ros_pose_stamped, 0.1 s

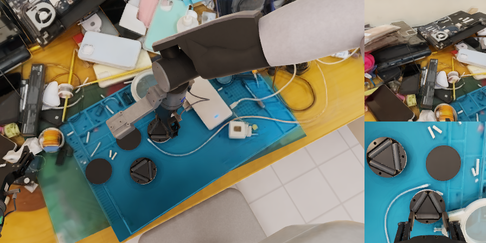R 406 -23 42, -1 14 -99, 100 5 0, 50. L 469 323 126, 79 -20 -58, -26 -97 -3, 70. Camera 158 52 810, 29 -15 -95, -45 -89 0
right_pose: {position: {x: 0.4058, y: -0.0229, z: 0.0417}, orientation: {x: -0.686, y: -0.724, z: -0.048, w: 0.052}}
right_gripper: {position: 0.0497}
left_pose: {position: {x: 0.4688, y: 0.3227, z: 0.1257}, orientation: {x: 0.881, y: -0.121, z: 0.456, w: 0.048}}
left_gripper: {position: 0.0704}

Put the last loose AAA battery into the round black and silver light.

right_pose: {position: {x: 0.4057, y: -0.0227, z: 0.0418}, orientation: {x: -0.685, y: -0.725, z: -0.048, w: 0.052}}
right_gripper: {position: 0.0493}
